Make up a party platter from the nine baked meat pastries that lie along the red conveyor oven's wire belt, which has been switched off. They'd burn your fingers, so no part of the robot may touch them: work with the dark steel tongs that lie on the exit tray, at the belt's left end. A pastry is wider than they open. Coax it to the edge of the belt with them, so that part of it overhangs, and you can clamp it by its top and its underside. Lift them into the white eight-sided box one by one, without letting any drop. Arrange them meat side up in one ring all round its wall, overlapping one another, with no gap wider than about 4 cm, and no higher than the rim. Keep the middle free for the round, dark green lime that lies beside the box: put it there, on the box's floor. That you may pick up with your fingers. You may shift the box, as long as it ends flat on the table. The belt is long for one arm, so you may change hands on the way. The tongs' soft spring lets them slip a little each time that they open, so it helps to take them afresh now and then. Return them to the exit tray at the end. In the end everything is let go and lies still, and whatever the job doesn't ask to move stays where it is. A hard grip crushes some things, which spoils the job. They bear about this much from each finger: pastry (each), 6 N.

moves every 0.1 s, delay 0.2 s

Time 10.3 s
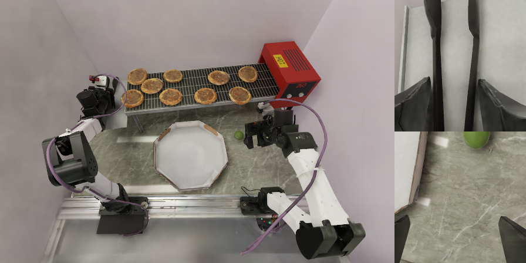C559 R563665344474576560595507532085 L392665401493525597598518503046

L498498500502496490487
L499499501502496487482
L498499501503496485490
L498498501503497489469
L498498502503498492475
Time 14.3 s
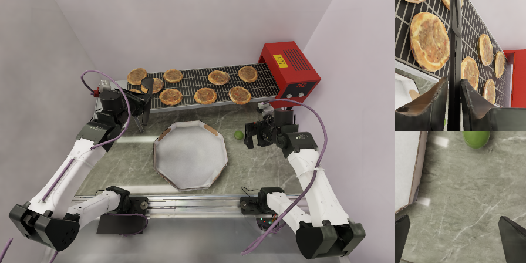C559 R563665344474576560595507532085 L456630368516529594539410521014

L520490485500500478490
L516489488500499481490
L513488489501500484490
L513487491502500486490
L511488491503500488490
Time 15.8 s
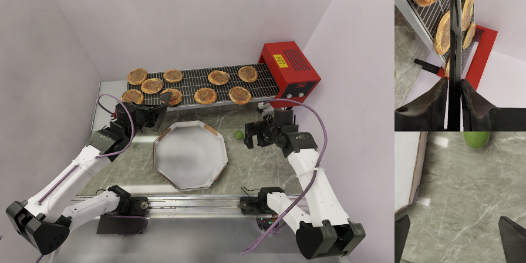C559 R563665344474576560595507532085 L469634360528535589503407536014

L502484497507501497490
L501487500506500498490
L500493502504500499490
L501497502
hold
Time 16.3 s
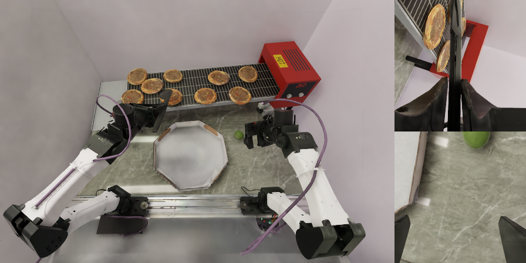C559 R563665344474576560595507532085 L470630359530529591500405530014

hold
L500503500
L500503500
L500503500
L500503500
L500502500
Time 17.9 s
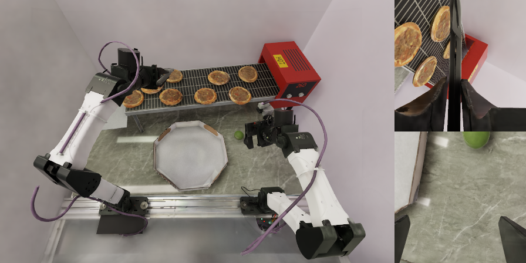C559 R563665344474576560595507532085 L472615385526554580505416554014

L493507505483500498490
L494506498486500498490
L495505495489499497490
L495504494491498497490
L496502497493498497490
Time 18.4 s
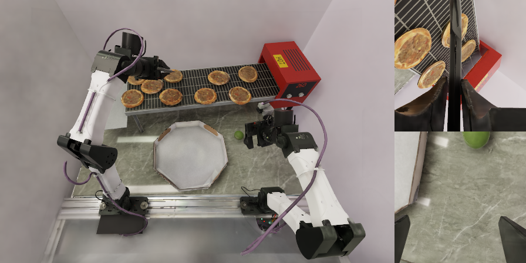C559 R563665344474576560595507532085 L472617391527566570507426567014

L496501501494498497490
L496501504494497497490
L496502504494497496490
L495501501494497496490
L495500497495497497490
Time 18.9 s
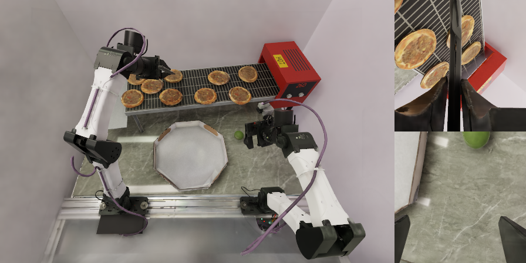C559 R563665344474576560595507532085 L473619393527568568506428570014

L494496495496498497490
L495495494497498497490
L495495495497498497490
L495497495497498497490
L496497496498498497490
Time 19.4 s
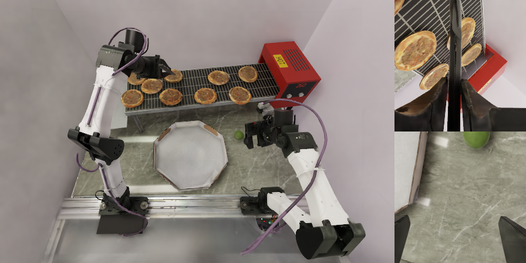C559 R563665344474576560595507532085 L472620393527570566505430571014

L497499497
L499499497
L500499497
L499499497
L499499497
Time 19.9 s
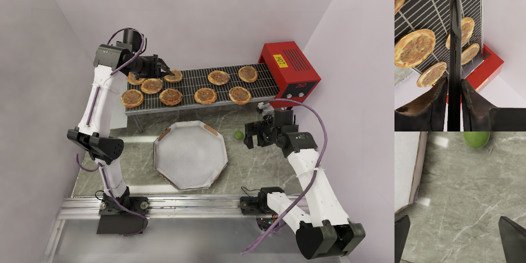C559 R563665344474576560595507532085 L472619393527570566502431573014

L499498497
L499496498
L499493498
L499494499
L499496500
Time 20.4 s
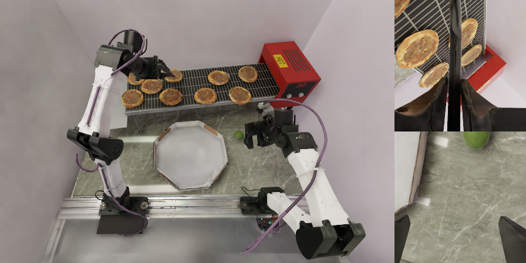C559 R563665344474576560595507532085 L471620392527571565502432574014

L500498501
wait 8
L500502502499500500490
L500506503
L500507503498500501490
L501512504496500501490
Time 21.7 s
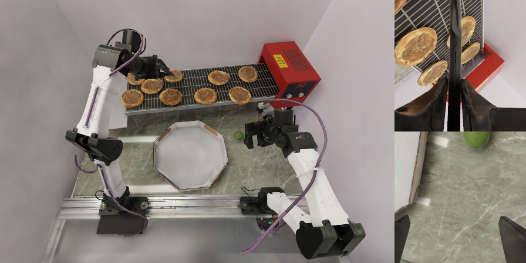C559 R563665344474576560595507532085 L471619392527570566502431573014

L501515504495500501490
L501517505495500501490
L501521504494500501490
L501522504493500501490
L501524504492500501490
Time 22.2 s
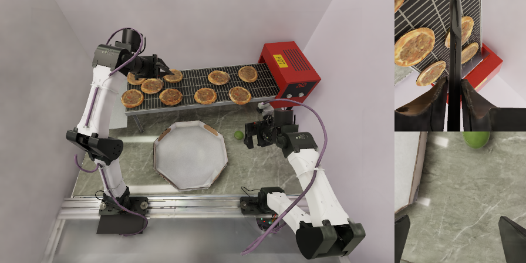C559 R563665344474576560595507532085 L471619392527570566502431573014

L502525505492501501490
L502527505492501501490
L502526504492501501490
L502526503492501501490
L502527504491501501490
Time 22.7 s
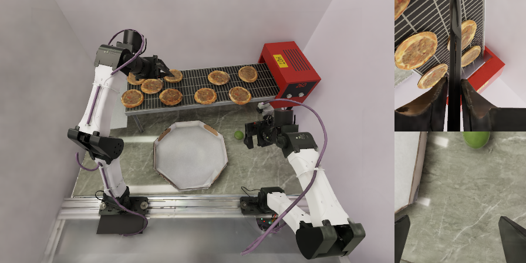C559 R563665344474576560595507532085 L471621393527572564502433574014

L502529504491500501490
L502530504491500501490
L502529503491500501490
L502526503492501501490
L502525504492501500490
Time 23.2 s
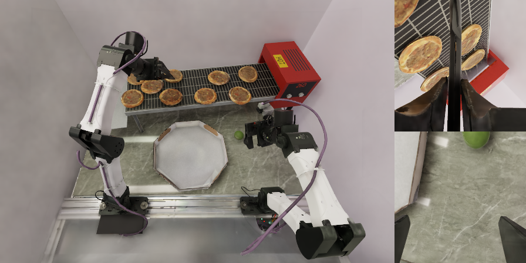C559 R563665344474576560595507532085 L471625394527574561502436577014

L502528504491500500490
L502528504491500501490
L502529503491500501490
L502529503491500501490
L502529503491500501490
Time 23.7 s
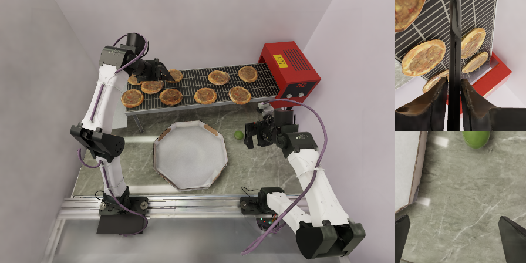C559 R563665344474576560595507532085 L471627395527576560502438578014

L502529503491500500490
L502531503491500500490
L502530503491500500490
L502528504491500500490
L503525505492500500490
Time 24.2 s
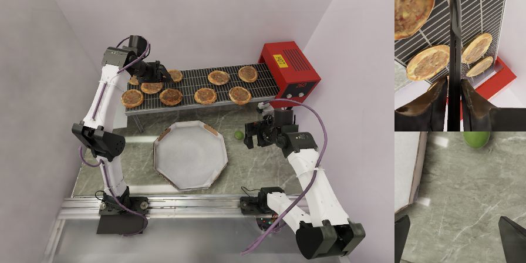C559 R563665344474576560595507532085 L471632395527578556502441581014

L502525505492500500490
L502526504492500500490
L500500500500500500490
hold
hold
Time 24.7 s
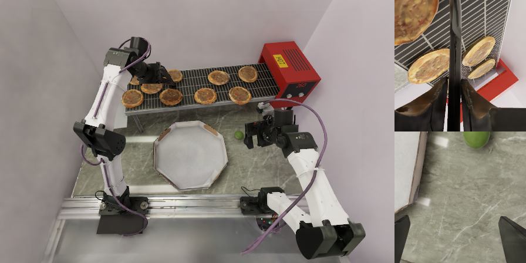C559 R563665344474576560595507532085 L471633396528579555502442581015

hold
L500506498498500501490
L500511496496500501490
L500515494494500502490
L500520492492500502490
L499521487491500502490
L498522482490500503490
L498523478488500503490
L498524474487500504490
L497524469486500504490
L497524464485500504490
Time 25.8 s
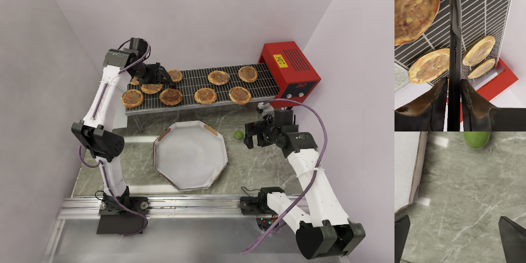C559 R563665344474576560595507532085 L471633395528578556502442581014

L496521459485500503490
L498519456486500503490
L500516457488500503490
L502514460490500502490
L502513466491501502490
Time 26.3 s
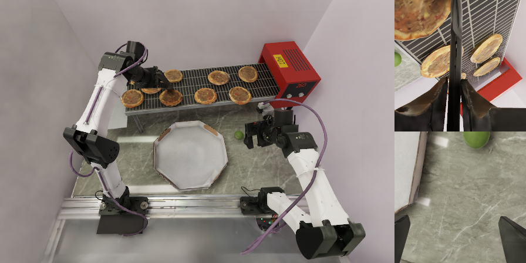C559 R563665344474576560595507532085 L469633388526580554501444583014

L502512472492501502490
L502512478492501502490
L503513480492501502490
L503513482492501502490
L503513483492501502490
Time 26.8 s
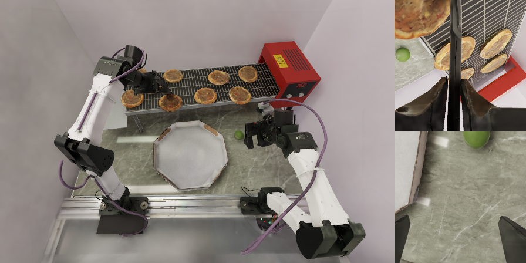C559 R563665344474576560595507532085 L469632382526581553501445583014

L503508485494501501490
L503502486496501501490
L504494491500501500490
L504487496504501500490
L504473496509501500490
L504461496515501500490
L504449483520504498490
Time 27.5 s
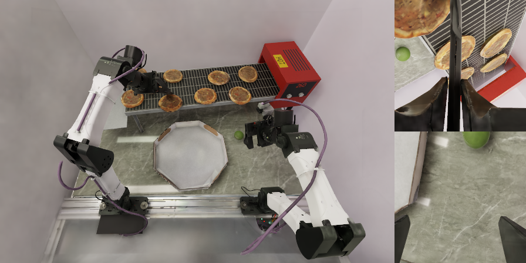C559 R563665344474576560595507532085 L469631382526580554501444583014

L503443471524506496490
L501451461523509494490
L501464457520511493490
L504478465516511494490
L509490468515514493490
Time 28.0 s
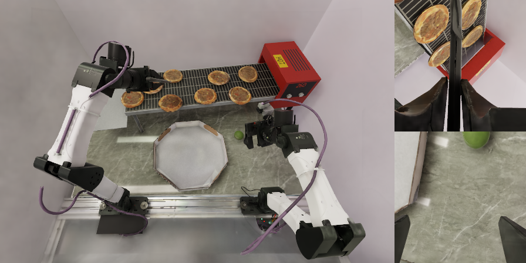C559 R563665344474576560595507532085 L467611370533562572500424565014

L511496468517517493490
L512507466519519493490
L512508465522520492490
L512515472524520492505
L513522479524520493500
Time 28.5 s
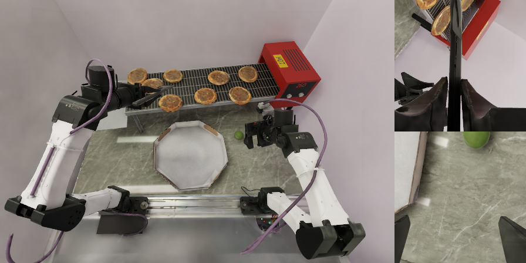C559 R563665344474576560595507532085 L468613353549545575502414551014

L513520488520517495500
L513523491518516497508
L512523491518515498500
L510532488518515498500
L508524491515512499500
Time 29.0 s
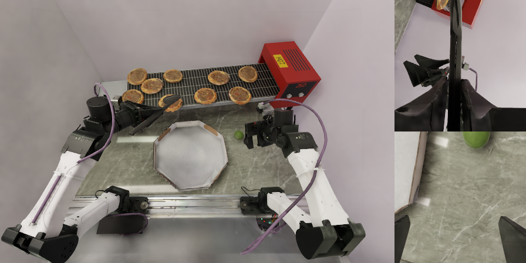C559 R563665344474576560595507532085 L470624346564528572503406533015

L506523490514511500514
L505524488515510501507
L504532486514509501500
L504538489510507501507
L504533495508506501510
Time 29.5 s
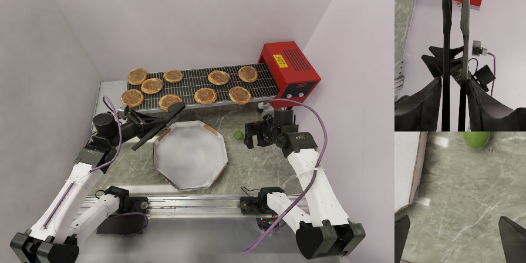C559 R563665344474576560595507532085 L471637340571519568506402521022

L503527499506504501508
L501523502505503501508
L499520503504501500508
L498519504503501500505
L499518503
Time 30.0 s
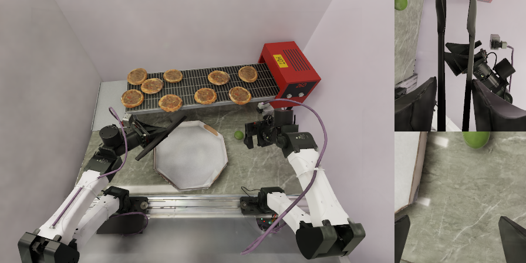C559 R563665344474576560595507532085 L471647339572516567506402516040

L500514502502501501500
L499512502
L498512503501500501500
L496515504
L496516504500499501500
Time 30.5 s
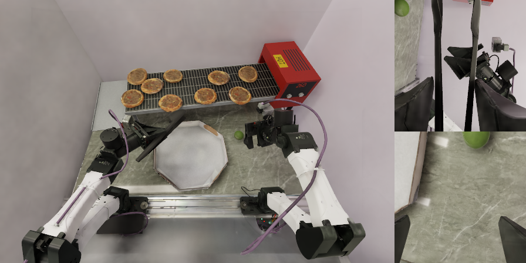C559 R563665344474576560595507532085 L470649340571513569506401514040

L497515503
L500513501
L501510501
L501510501
L501511500
